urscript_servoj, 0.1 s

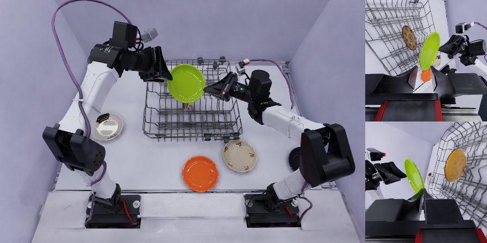R joints 15 91 54 27 -40 61, 387 -58 246, 56 82 -14, 24 -32 -92, 4. L joints -16 100 110 -56 29 -20, 384 101 313, 45 -64 -63, -29 -77 57, 39. Camera -117 47 858, 50 -1 -86, -1 -100 1
servoj([0.2629, 1.5934, 0.9506, 0.4686, -0.6964, 1.0638]) # right
rq_move(242) # right
servoj([-0.2775, 1.7450, 1.9255, -0.9771, 0.5107, -0.3510]) # left
rq_move(136) # left

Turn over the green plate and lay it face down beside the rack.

rq_move(255) # right
servoj([-0.2925, 1.7547, 1.8217, -0.8406, 0.5106, -0.3513]) # left
rq_move(133) # left
